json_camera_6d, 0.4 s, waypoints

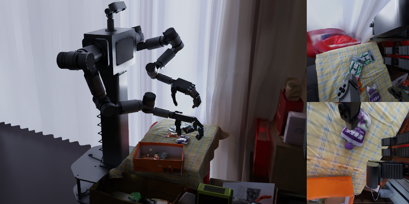R 200 194 1918, -1 96 29, -85 -16 50, 83, tips -59 -46 147, -83 -141 146, -60 -161 144, -6 -90 64. L 203 9 2102, -10 93 36, 99 13 -7, 97, tips -59 61 142, -81 169 130, -59 195 128, -11 105 32. Camera 897, 0 -94 -34
{"right": {"position": [0.200, 0.194, 1.918], "rotation": [-0.526, 0.241, -0.816, -0.851, -0.160, 0.501], "gripper": 0.083, "thumb": [-0.059, -0.046, 0.147], "index": [-0.083, -0.141, 0.146], "middle": [-0.060, -0.161, 0.144], "ring": [-0.006, -0.090, 0.064]}, "left": {"position": [0.203, 0.009, 2.102], "rotation": [0.112, -0.344, 0.932, 0.989, 0.133, -0.069], "gripper": 0.097, "thumb": [-0.059, 0.061, 0.142], "index": [-0.081, 0.169, 0.130], "middle": [-0.059, 0.195, 0.128], "ring": [-0.011, 0.105, 0.032]}}

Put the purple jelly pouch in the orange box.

{"right": {"position": [0.187, 0.193, 1.931], "rotation": [-0.548, 0.286, -0.786, -0.836, -0.174, 0.520], "gripper": 0.086, "thumb": [-0.059, -0.046, 0.147], "index": [-0.083, -0.140, 0.146], "middle": [-0.060, -0.160, 0.143], "ring": [-0.006, -0.090, 0.064]}, "left": {"position": [0.203, 0.009, 2.102], "rotation": [0.112, -0.343, 0.932, 0.989, 0.133, -0.070], "gripper": 0.098, "thumb": [-0.059, 0.062, 0.142], "index": [-0.081, 0.168, 0.130], "middle": [-0.059, 0.195, 0.128], "ring": [-0.011, 0.105, 0.032]}}
